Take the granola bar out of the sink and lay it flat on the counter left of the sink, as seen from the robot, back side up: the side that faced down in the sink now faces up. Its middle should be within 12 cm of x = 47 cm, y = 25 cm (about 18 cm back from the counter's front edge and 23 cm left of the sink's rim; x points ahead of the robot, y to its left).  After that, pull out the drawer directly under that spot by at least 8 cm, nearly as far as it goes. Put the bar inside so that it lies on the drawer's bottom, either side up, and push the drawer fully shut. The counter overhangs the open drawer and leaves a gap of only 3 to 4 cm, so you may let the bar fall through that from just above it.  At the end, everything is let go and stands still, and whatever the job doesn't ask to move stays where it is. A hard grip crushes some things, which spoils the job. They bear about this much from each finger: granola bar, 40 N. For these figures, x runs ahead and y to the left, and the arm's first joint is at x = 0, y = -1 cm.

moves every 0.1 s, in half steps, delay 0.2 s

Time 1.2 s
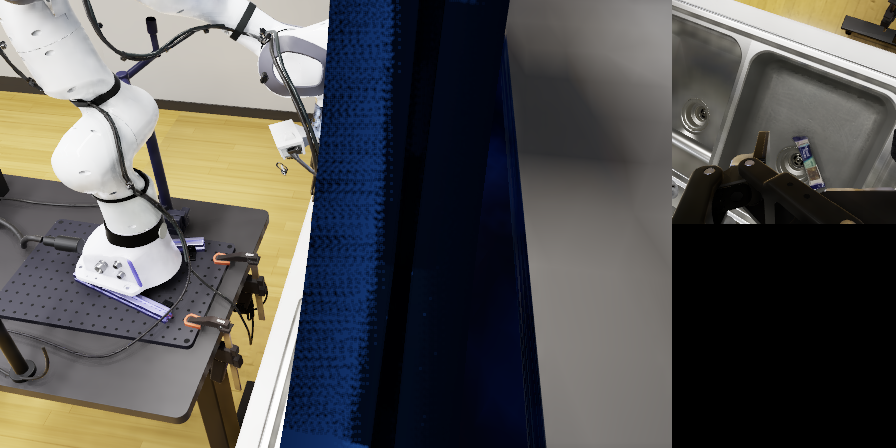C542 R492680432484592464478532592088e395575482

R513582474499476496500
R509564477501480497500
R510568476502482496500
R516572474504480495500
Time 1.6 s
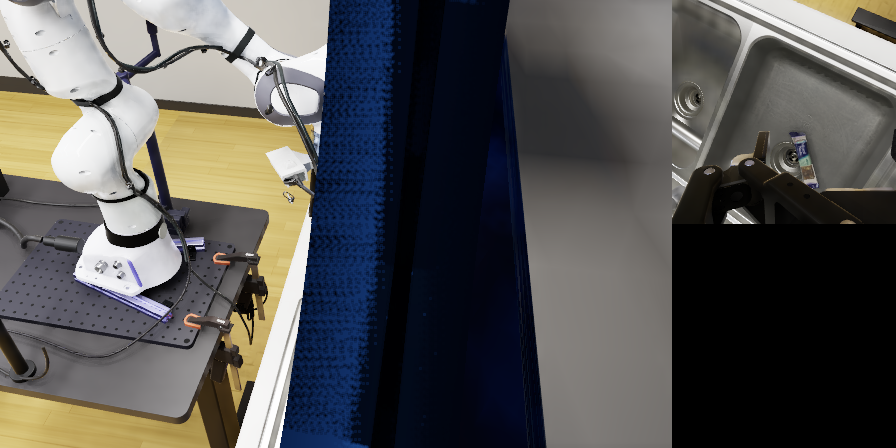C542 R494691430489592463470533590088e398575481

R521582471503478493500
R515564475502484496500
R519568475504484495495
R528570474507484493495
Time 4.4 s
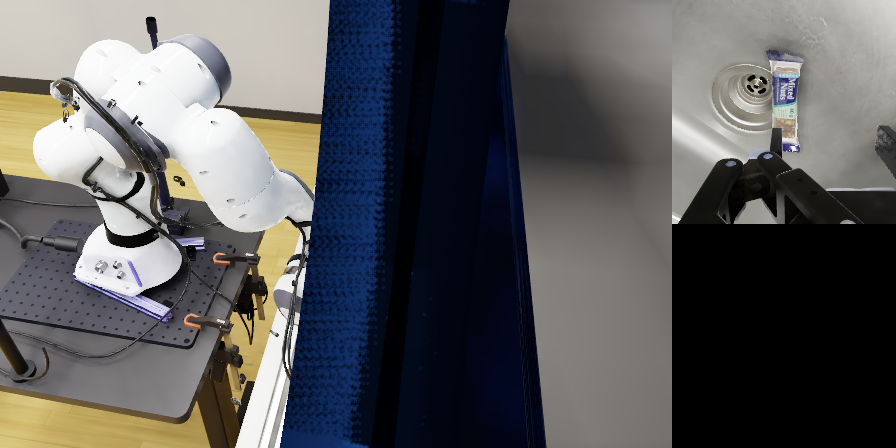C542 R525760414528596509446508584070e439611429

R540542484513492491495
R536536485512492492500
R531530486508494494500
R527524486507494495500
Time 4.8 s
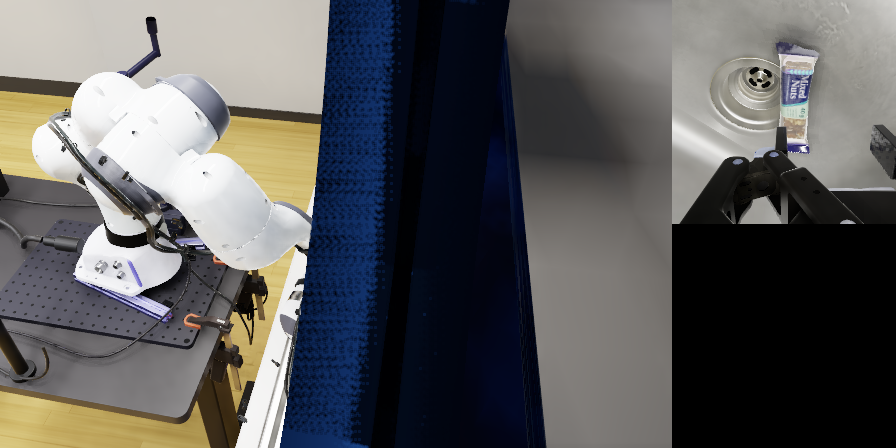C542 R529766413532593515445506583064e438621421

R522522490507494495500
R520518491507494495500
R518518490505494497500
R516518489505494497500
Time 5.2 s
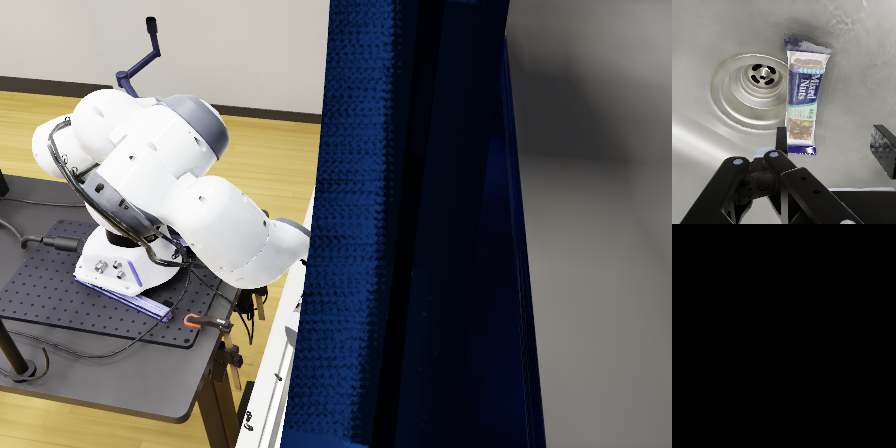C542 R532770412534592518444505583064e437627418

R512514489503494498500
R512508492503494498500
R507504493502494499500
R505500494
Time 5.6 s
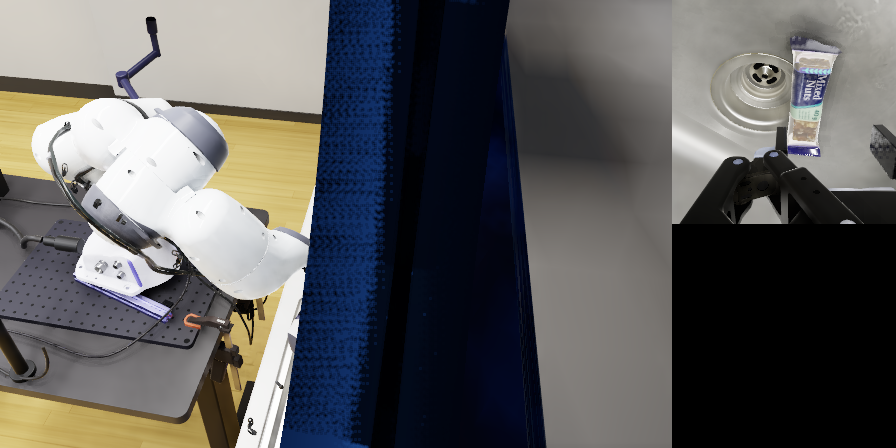C542 R533772411535591520444504583064e437630416

R504500495
R504500495
R503500493
R501500494
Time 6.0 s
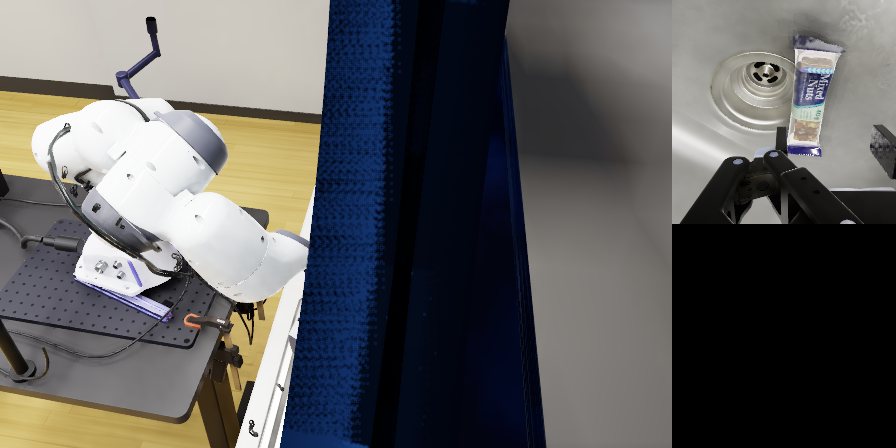C542 R534772411535591520443504582064e437631415

hold
hold
hold
hold
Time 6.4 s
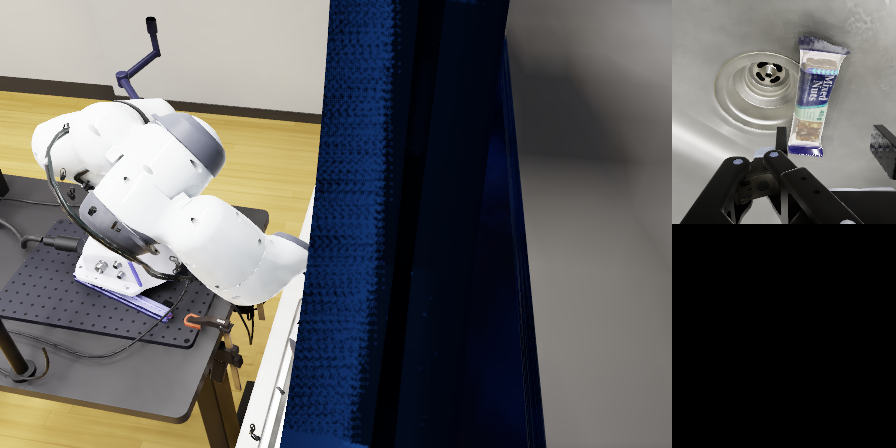C542 R534772410535591521442504581064e436631415

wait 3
R500528500500506500500
R503550501501508502500
R503566501500512500500
R505570497498514501500
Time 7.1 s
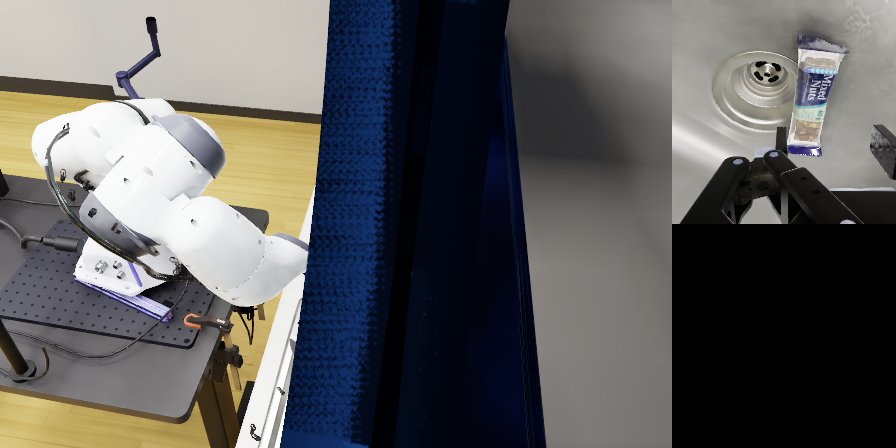C542 R533773411535591522442503581064e436633415

R509556496497512499500
R511546495497510499500
R513534491497510499500
R511530488497508499500
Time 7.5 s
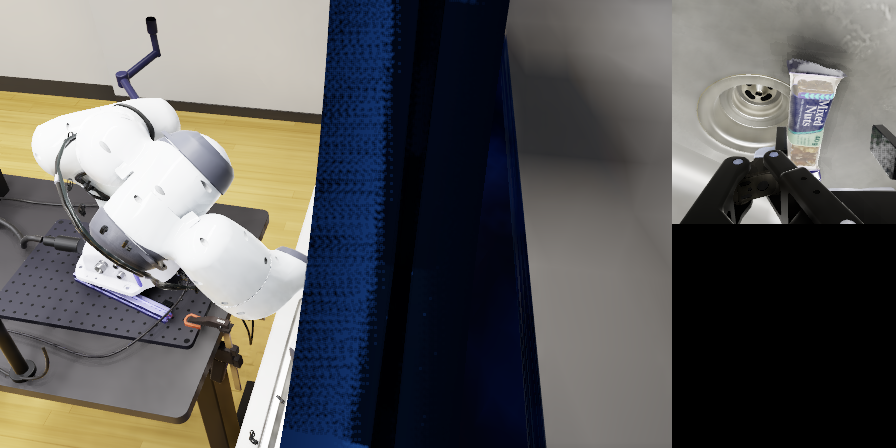C542 R533782412535591522444502583064e438639414

R508528487497508499500
R506528488496508501500
R504528492494506499500
R505528494494506499500
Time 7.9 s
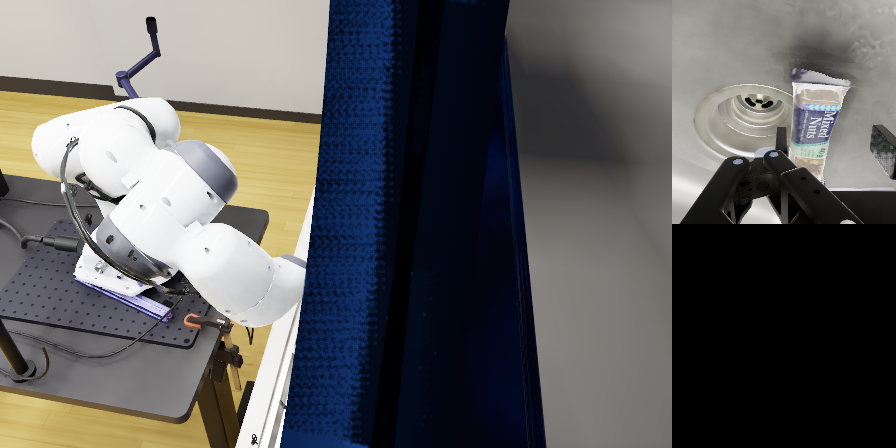C542 R534785411535591522445501584064e439642414

R505524494494506499500
R504518492496506501500
R506512491496506501500
R505508489494506499500
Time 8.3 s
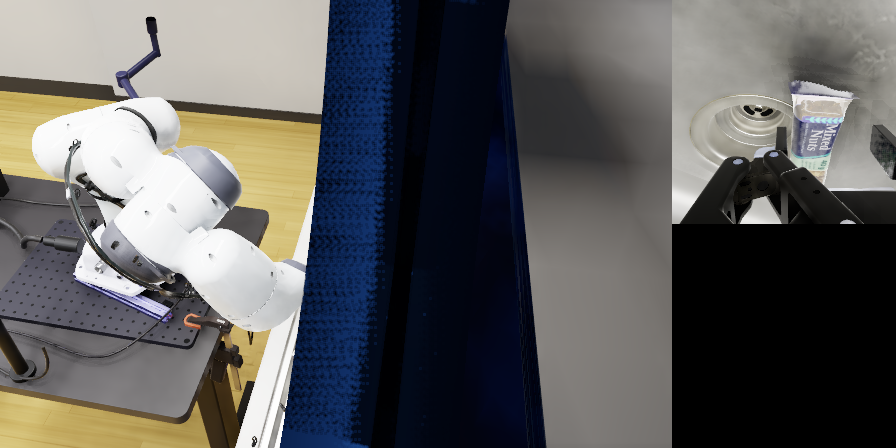C542 R534788412535591521445501584064e440644414

R503506491497506499500
R504506492497506499500
R503504493
R503504498
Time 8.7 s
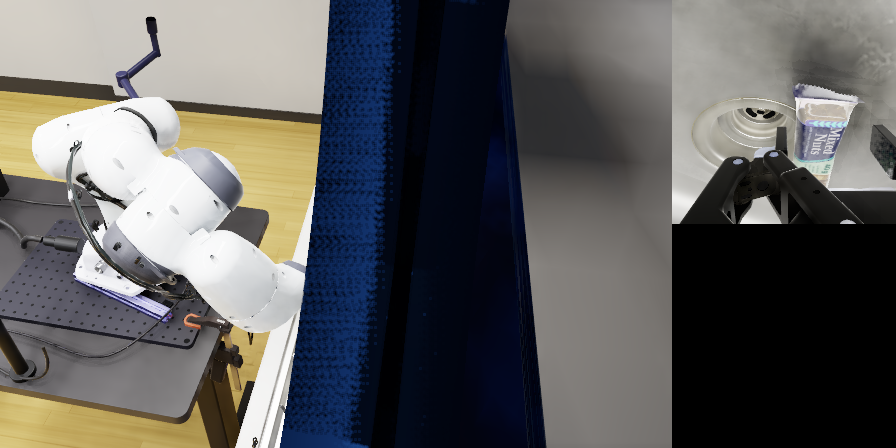C542 R534789411536591520446502584064e441645414

hold
hold
hold
hold
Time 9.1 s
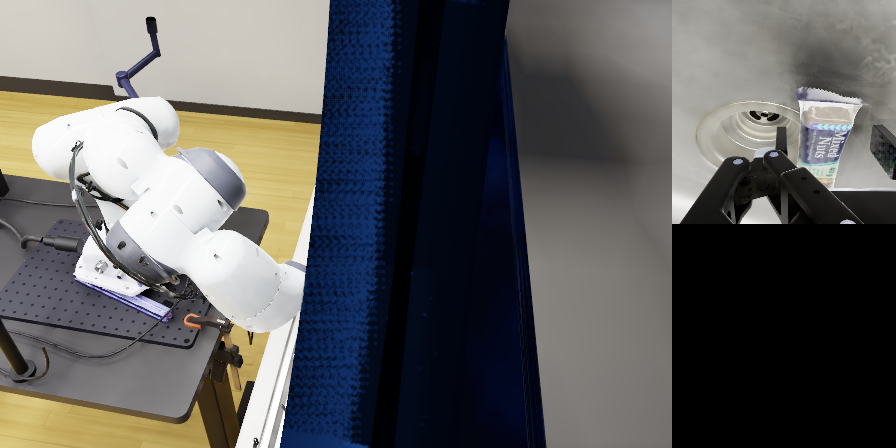C542 R534790411536591519447503585064e441645414

hold
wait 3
R498498501500498500460
R498498501500498500460
R498498501500498500460
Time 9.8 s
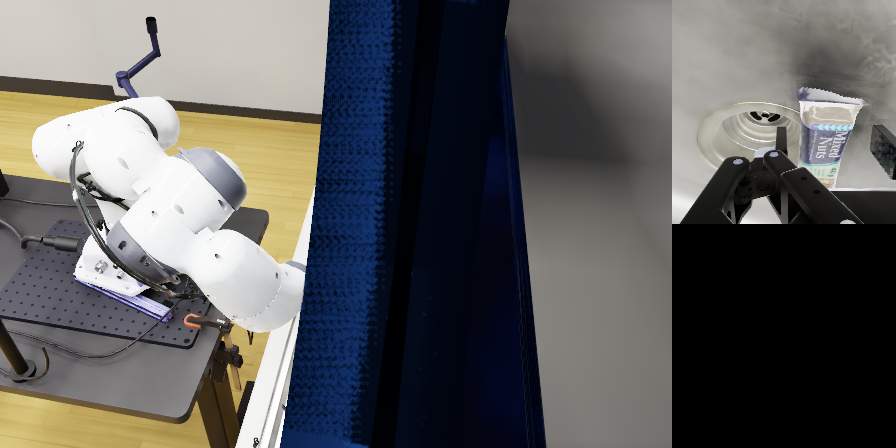C542 R534790410536591519448503585061e442646415

R498498501500498500460
R498498501500498500460
R498498501500498500468
R498498501500498500471
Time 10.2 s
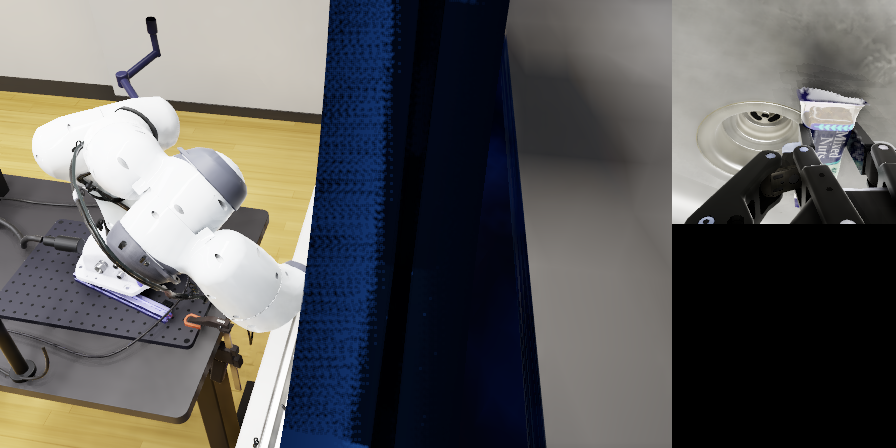C542 R534790410536591519448503585030e442646415

R498498501500498500471
R498498501500498500471
hold
hold
hold
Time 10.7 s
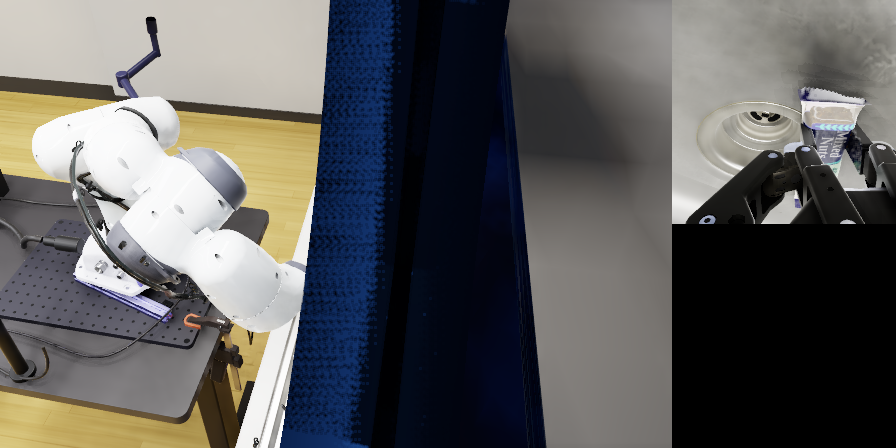C542 R534790410536591519448503585030e442645415

hold
R499452506498498501490
R500406510495498503490
R499364523499496503490
R491336536505494504490
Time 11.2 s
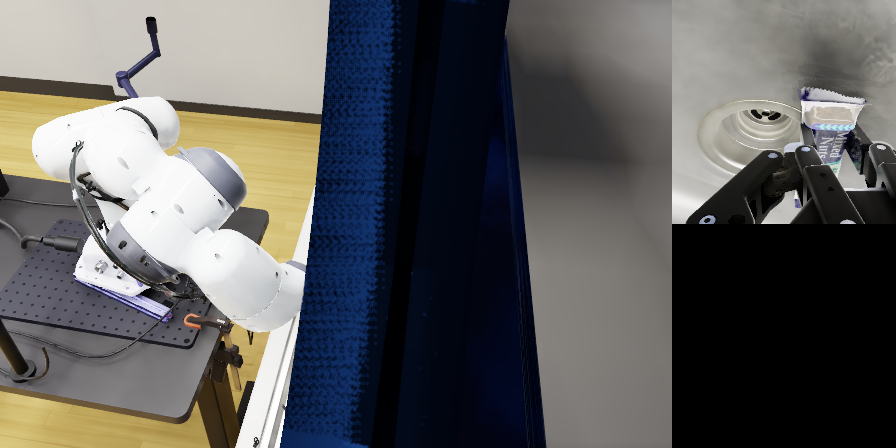C542 R535787410537591519447504585030e441642415

R482328551513492505490
R470330559521490505490
R462342568519490506490
R457352576516488506490
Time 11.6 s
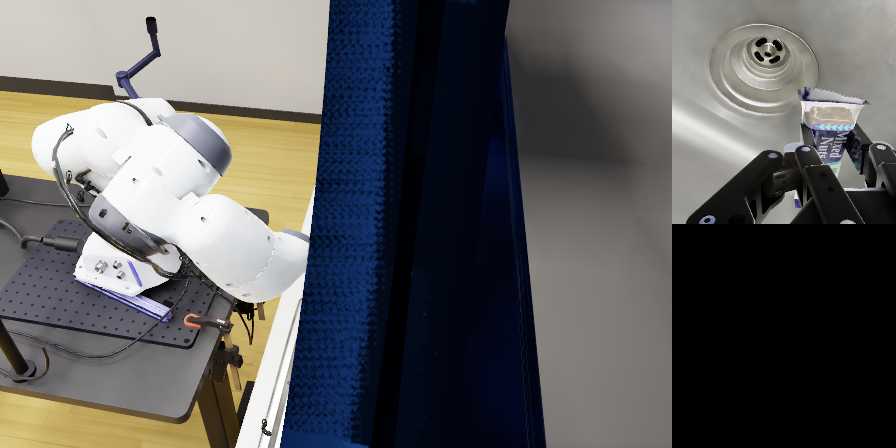C542 R539765416537590524442501582030e435629416

R450368590506484508490
R445380603496482512490
R441404604486482515490
R438422596478486518490
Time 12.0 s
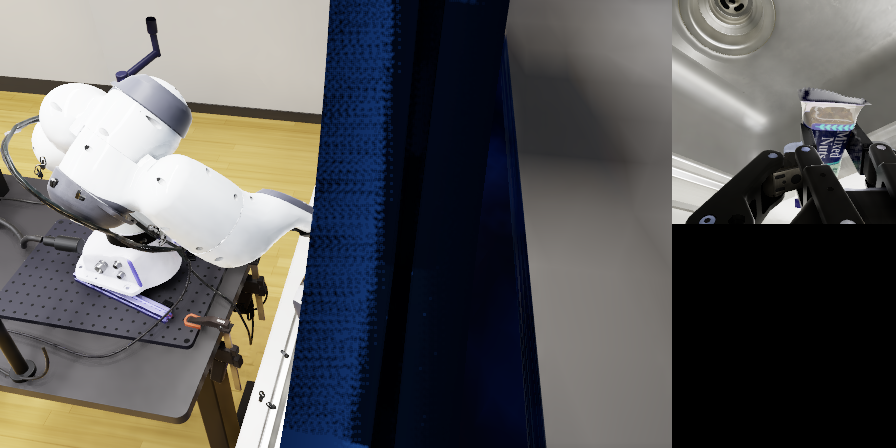C542 R536745427534588534436495577030e427615419

R435434586474490518490
R447452553477496516490
R451456548471496515490
R452458550469496514490
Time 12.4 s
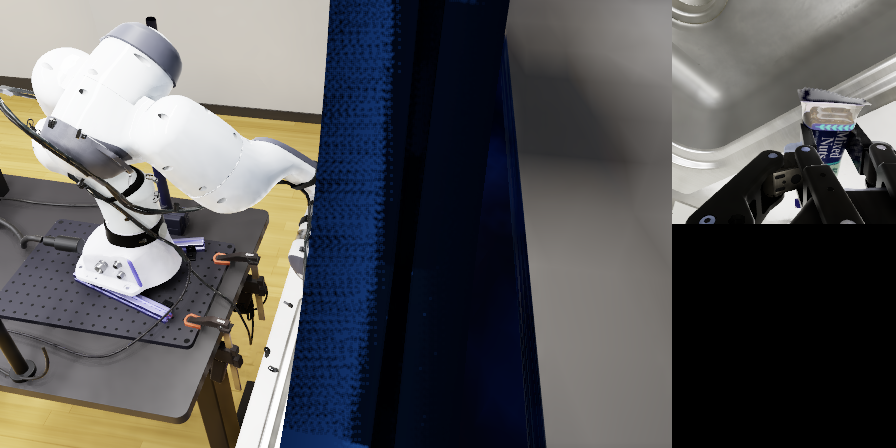C542 R530736442526592530429497570030e426602429

R450456561464494515490
R459462543469496512490
R461458542465496509490
R458456541462496509490
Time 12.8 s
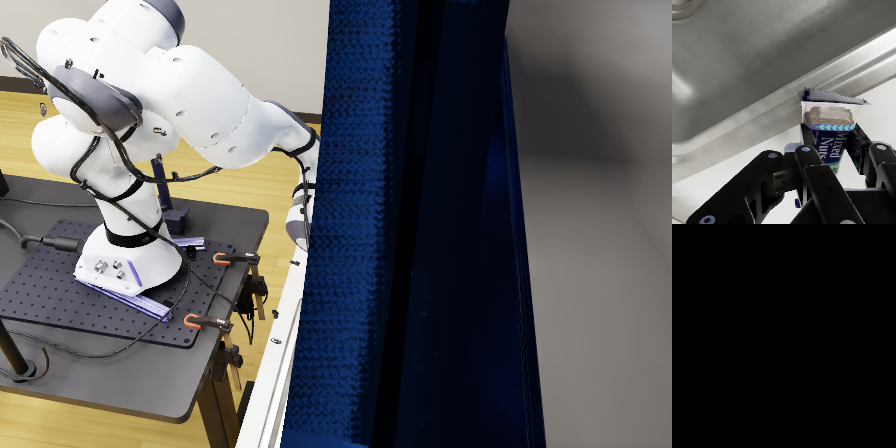C542 R525732453518596522425499566030e427593441

R459458546461496510490
R458456558454494515490
R458456563448492516490
R467456562444492517490
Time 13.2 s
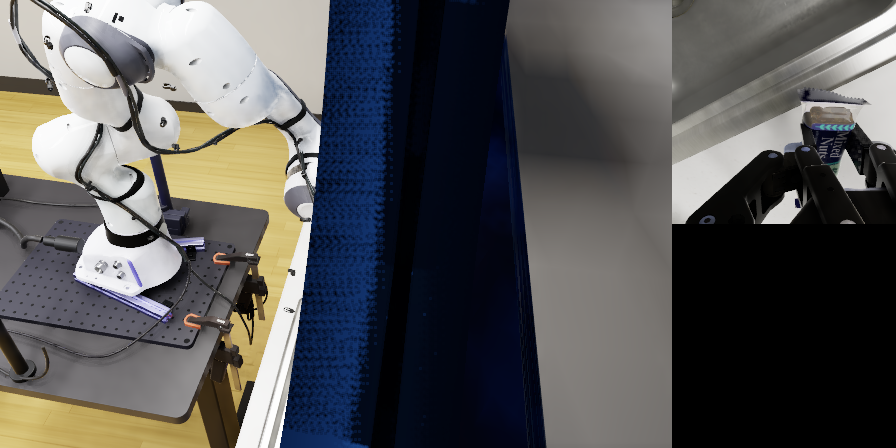C542 R520729462512599509421504561030e428586455

R475458559443492515490
R482464551443492515490
R493470546444492514490
R506476544447494515490
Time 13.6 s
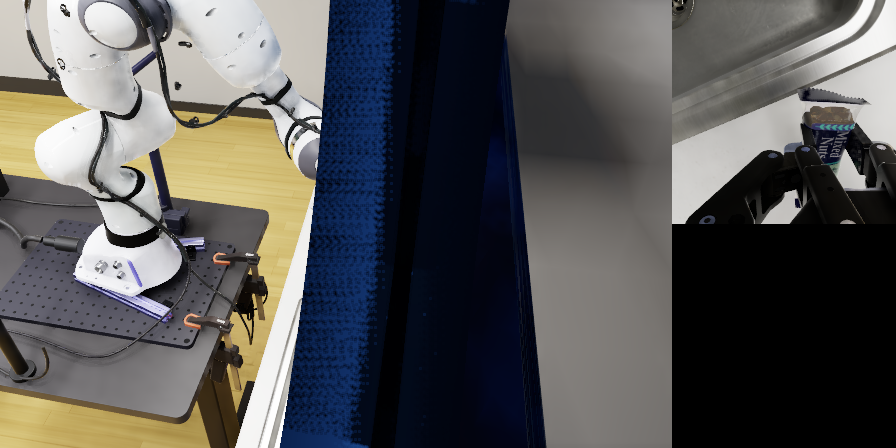C542 R513726474500599484415509552030e429582469

R513482544447494515490
R521492549450494515490
R526502552453494516490
R527512554453496516490
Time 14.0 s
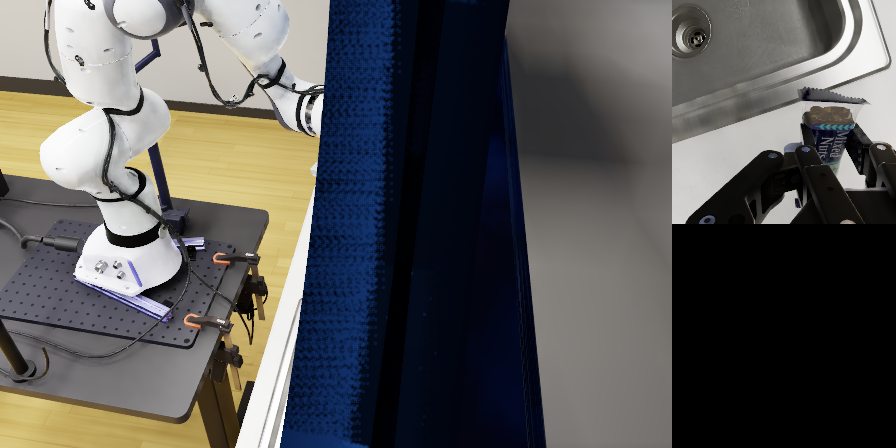C542 R509722481493590457411513543030e433584476

R529518553454496517490
R532522553454496517490
R532524553453496516490
R532524553453496516490
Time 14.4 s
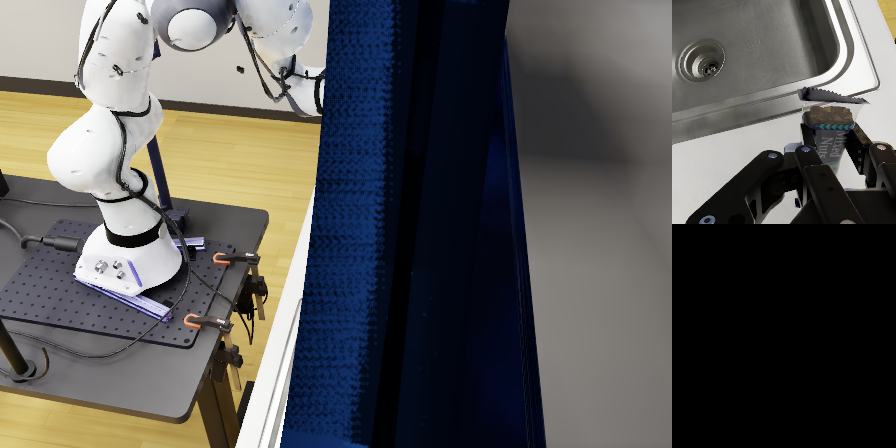C542 R509722488486575436407513534030e445591481

R531524556453494516490
R531524556450494515490
R530524557450494515490
R530524557450494515490
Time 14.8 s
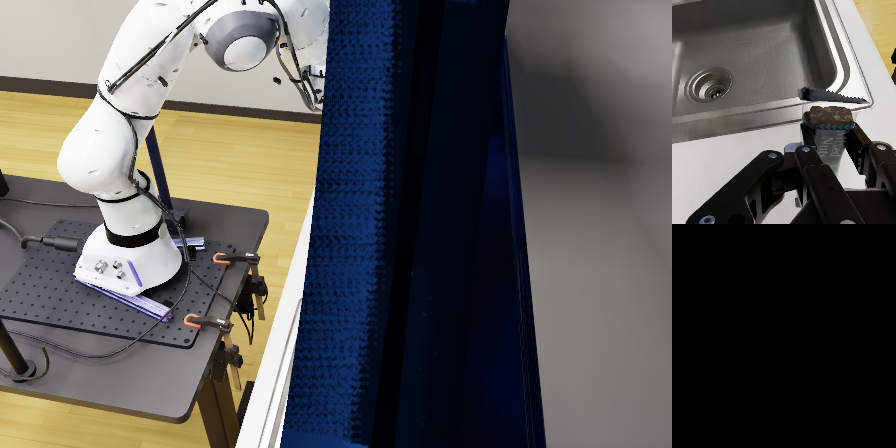C542 R510723495483556419404509526030e458604490

R528524558450494515490
R529524556451494517490
R528522551454494515490
R526522545462496512490
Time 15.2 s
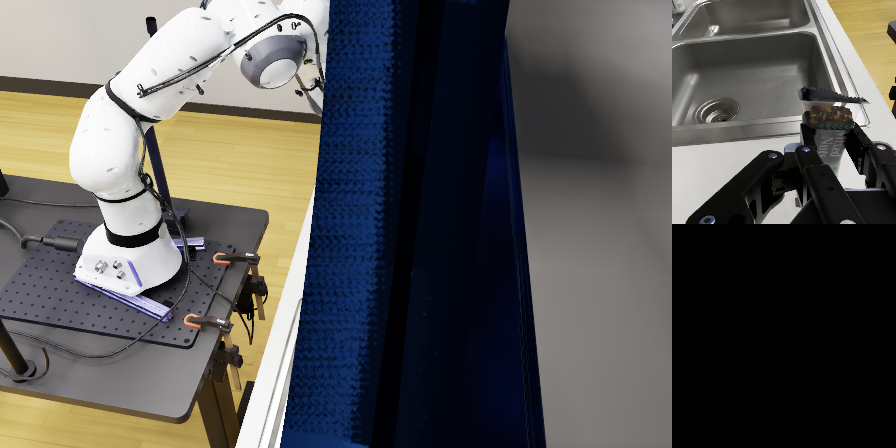C542 R511724502483533407402505520030e465619503

R524524535471498508490
R524522525479498505490
R522520519485498503490
R523518516487498502490
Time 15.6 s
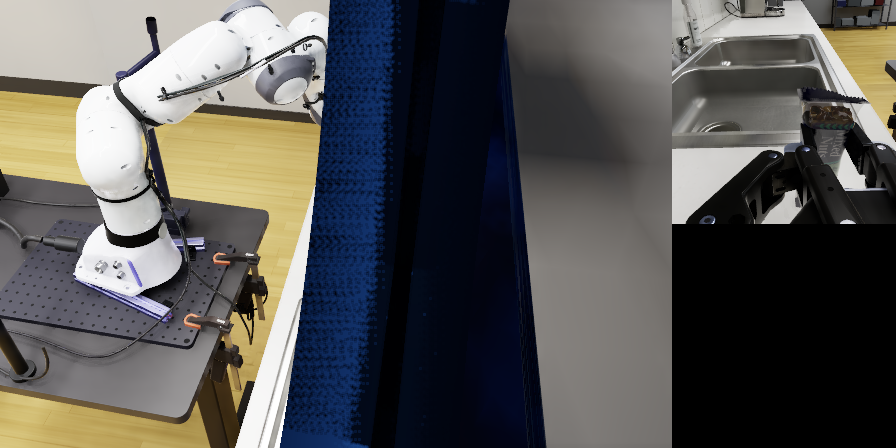C542 R511727507484516403401501516029e468632513

R521516517487498502490
R520518518485496503490
R517514517488496501490
R515512514492498498490
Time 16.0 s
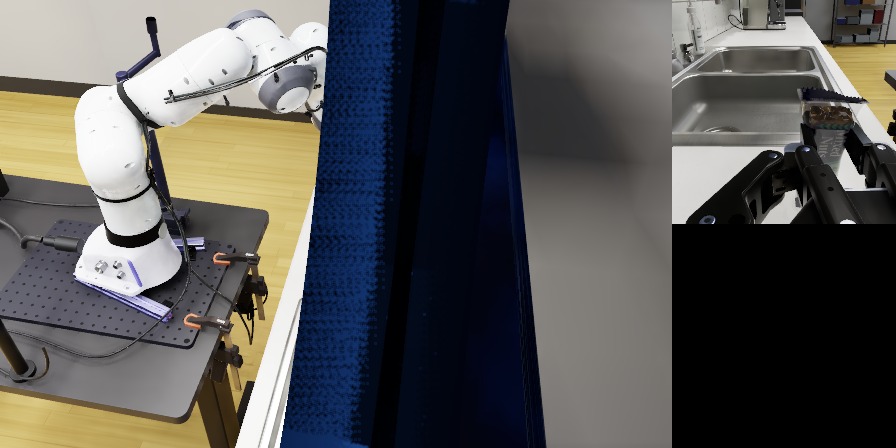C542 R512729508484511402401498516029e468639517

R512508511493498497490
R515502507495498496490
R516500506497498495490
R515500507497498495490
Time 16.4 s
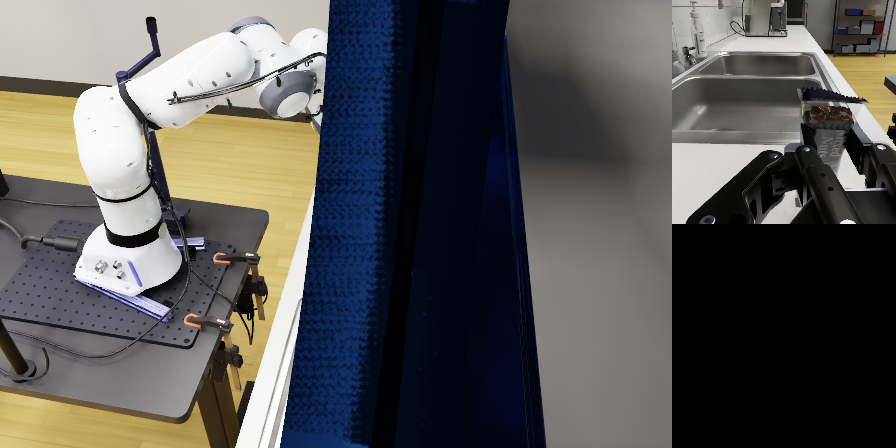C542 R512731509484508402401497515029e468642519

R512502506
R506504505
R502504503
hold
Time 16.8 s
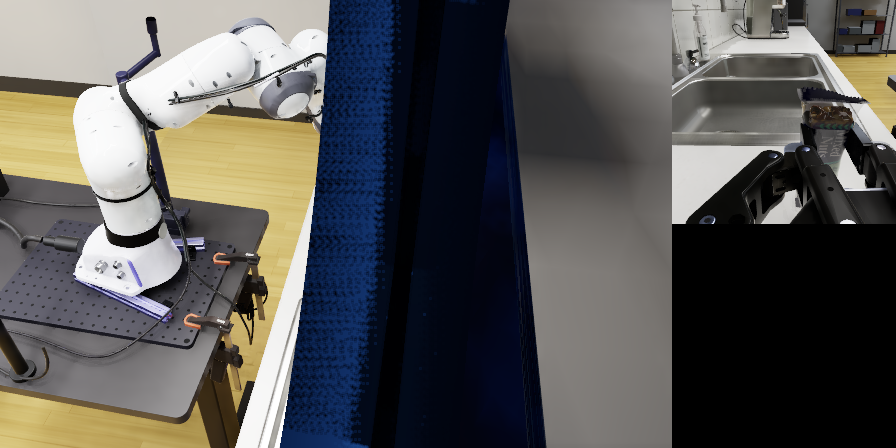C542 R514730510485508401401499515029e468643519

hold
hold
hold
hold
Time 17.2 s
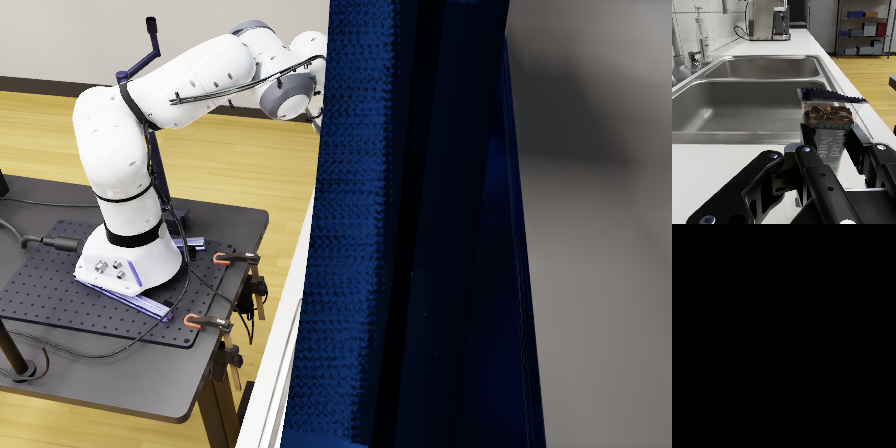C542 R514731510486507401401500514029e468644520

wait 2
R499498498500500500514
R499498498500500500505
R499498498500500500505
hold
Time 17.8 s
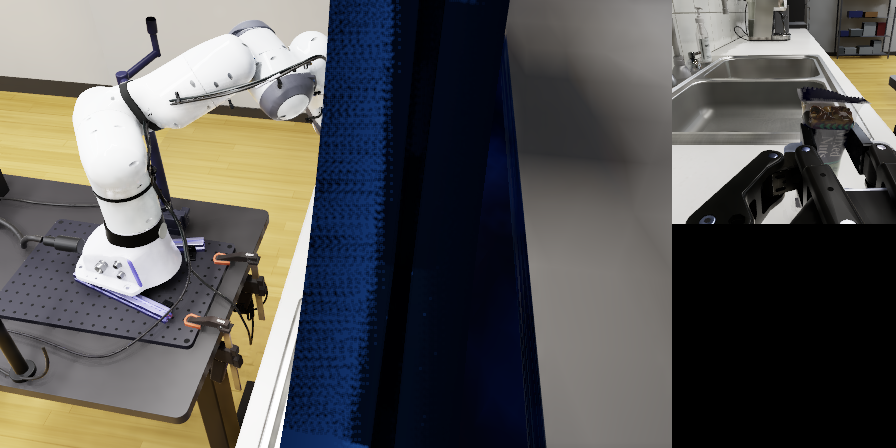C542 R514731510486507401401500514036e468644520

hold
hold
hold
hold
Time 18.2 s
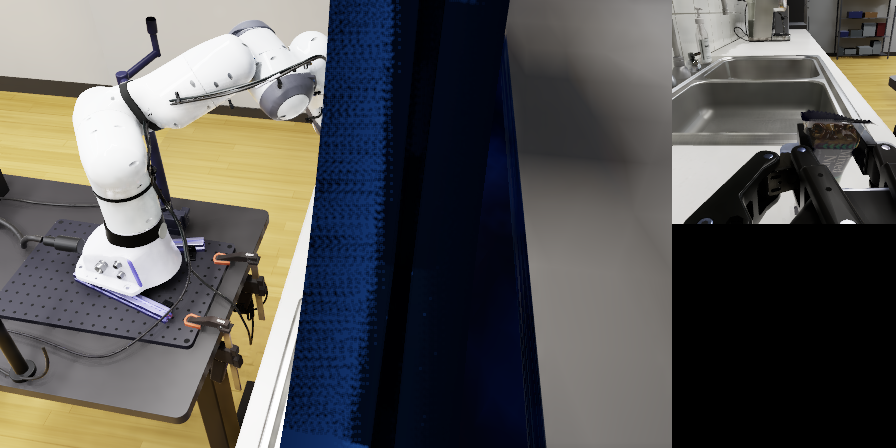C542 R514731510485507401401500515034e468644520

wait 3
R503514525509500499500
R505528550519500496500
R510546571527500496500
R510560585531502496500
R509574586534502496500
R507586585537504497500
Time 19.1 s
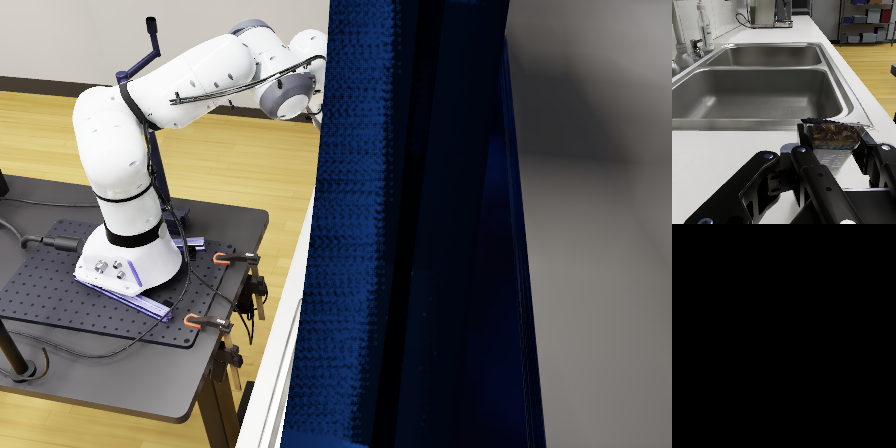C542 R516734516487516402401500513034e467645521

R506598576543504495500
R503604568548506496500
R502600559553508493500
R499594552556508493500
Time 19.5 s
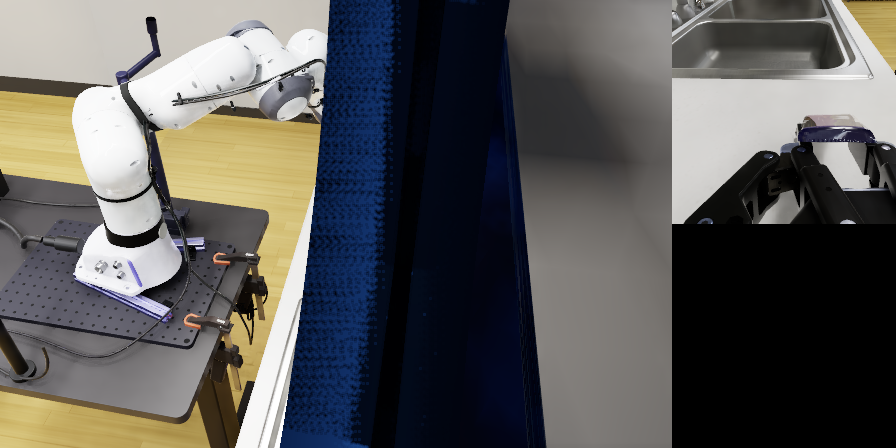C542 R518744527490534406401499511034e467646521

R497570553558508492500
R493544553555508491500
R489518544542508493500
R487498541527506493520
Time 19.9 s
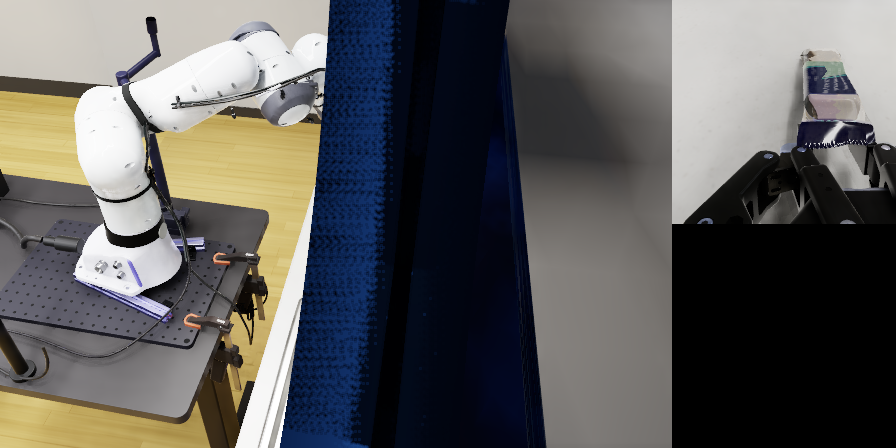C542 R520756535489558419401499512034e469644517

R486492539518504495520
R484496540512504496517
R483498536509504496508
R487500531508504497500
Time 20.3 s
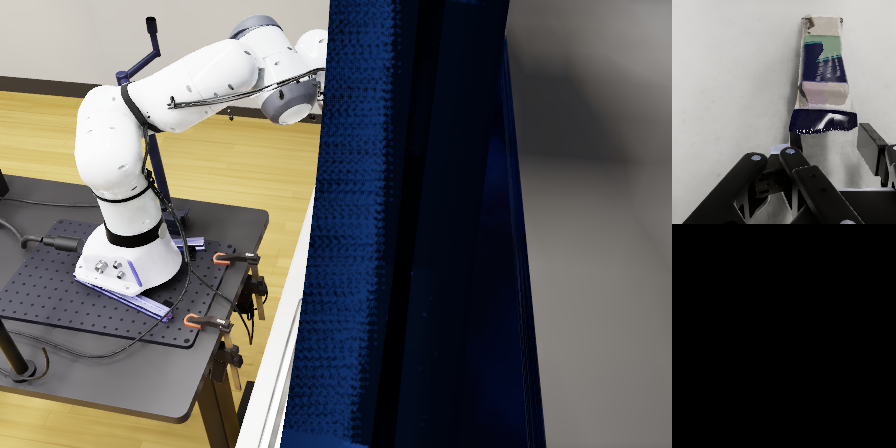C542 R521755540489567426401498513055e470640513

R490500528507504495500
R493500529507504495500
R494498531507504495500
R493500529507504495500
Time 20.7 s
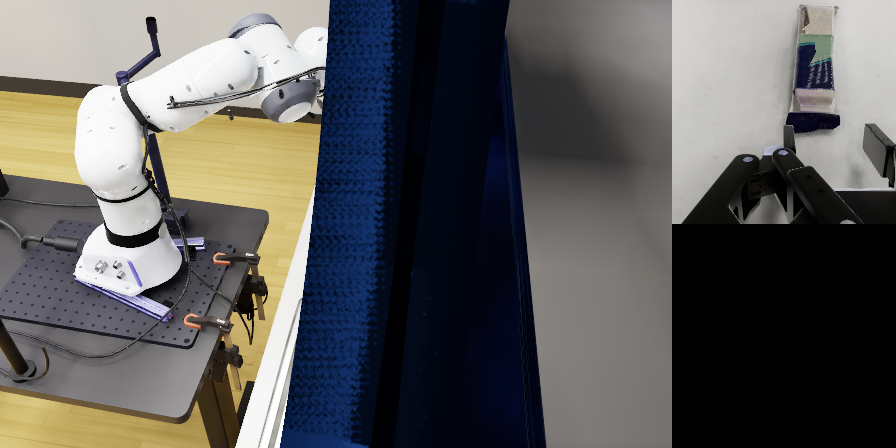C542 R520755543490568428401498513054e470639513

R494500523505506497500
R494502519505506497500
R494504516505506497500
R496504515505506497500
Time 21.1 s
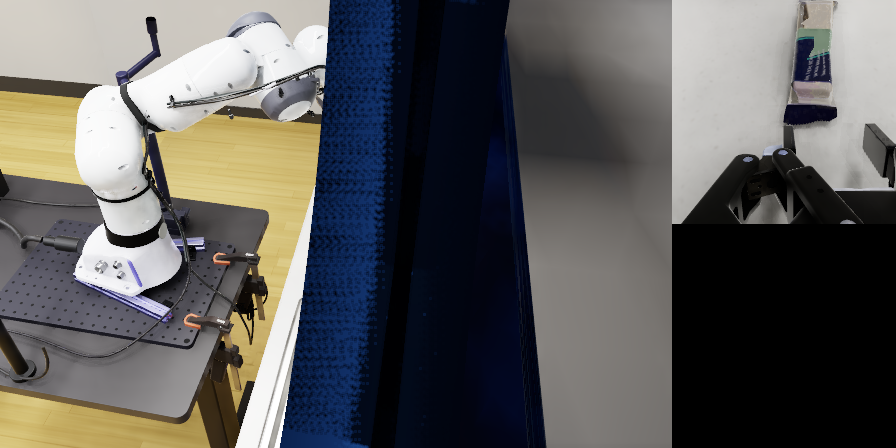C542 R520754544490569429401498512054e470639513

R495504513505506497500
R495502511
R497500507
hold
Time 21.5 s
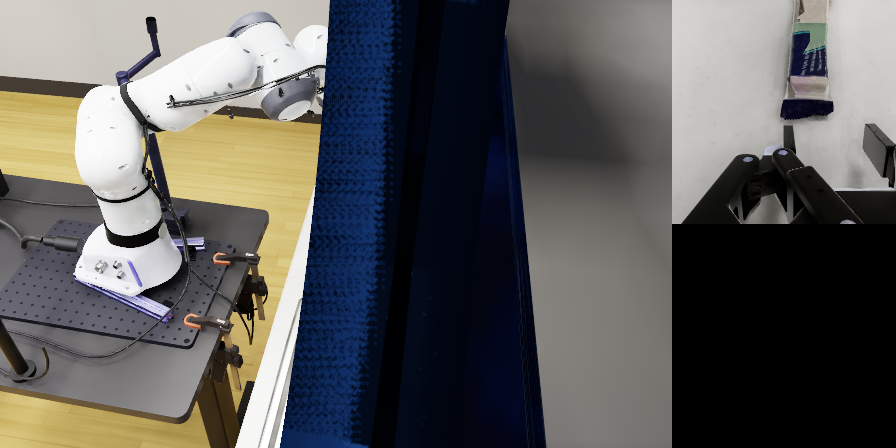C542 R520755546489571430401499514054e470639513

hold
hold
R502500496
hold
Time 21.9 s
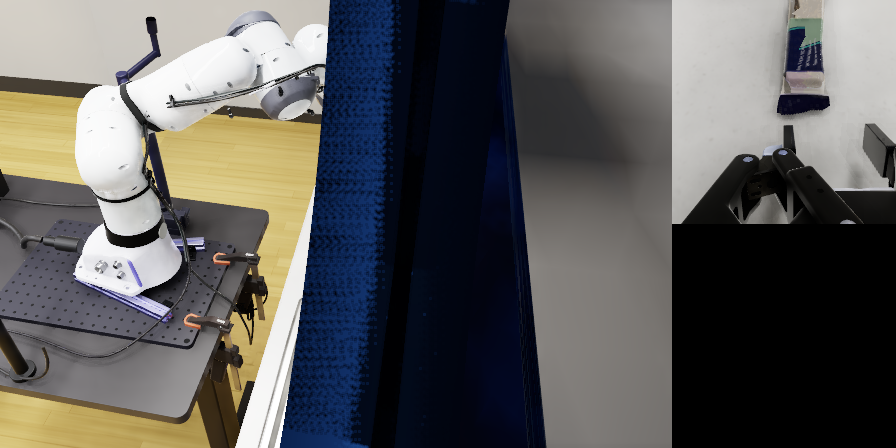C542 R519755547489571431401500515054e470639514

hold
hold
hold
hold
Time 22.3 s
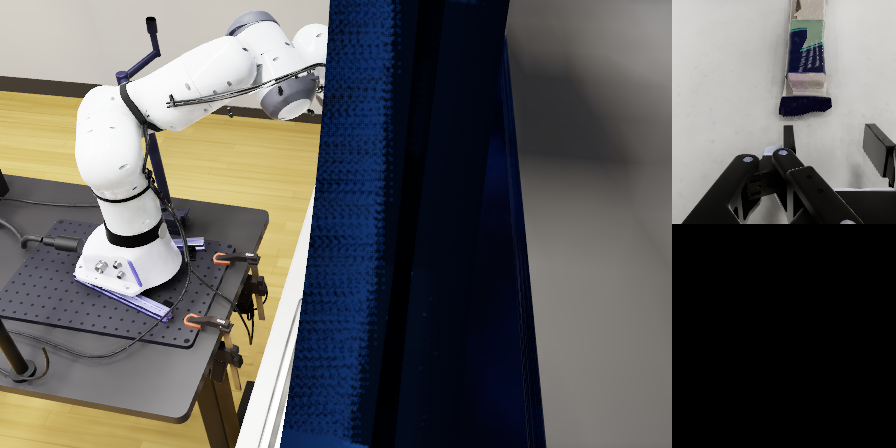C542 R520755546489571430401500515054e469638514

R472490509500502490500
R446480517501504480500
R425470522502504472500
R407470520501500466500
R399472516500498461500
R410480506499496464500
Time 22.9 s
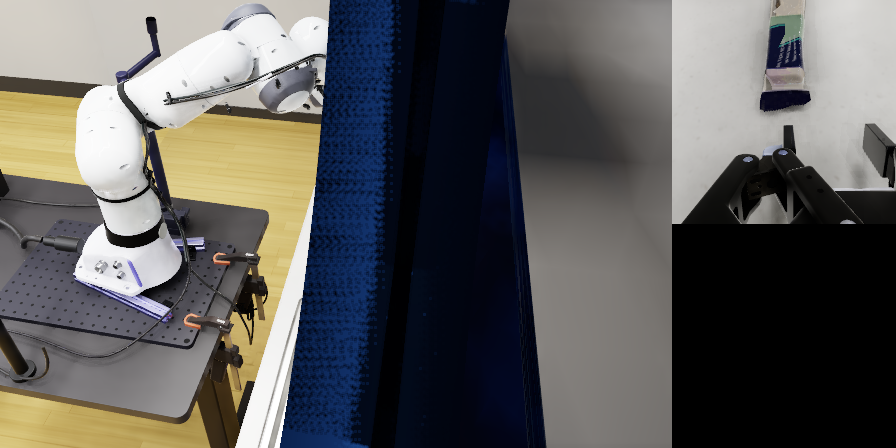C542 R512753550495573432402510518054e467633514

R413486504500494461500
R416490505500492458500
R427490507500492461500
R424490509499492460500
